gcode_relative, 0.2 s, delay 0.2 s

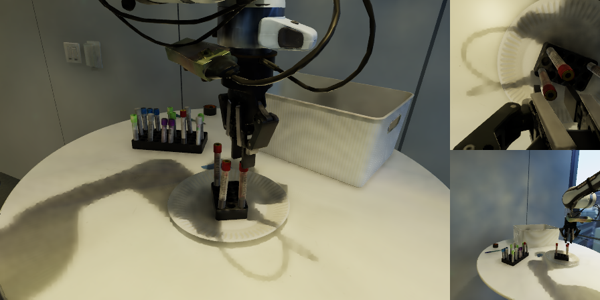R 361 -217 123, 1 0 -100, 65 76 0, 30. Camera -57 -355 346, 83 34 -44, 39 -92 3

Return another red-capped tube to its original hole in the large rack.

G91 G1 X-0.4 Y0.4 Z-1.0
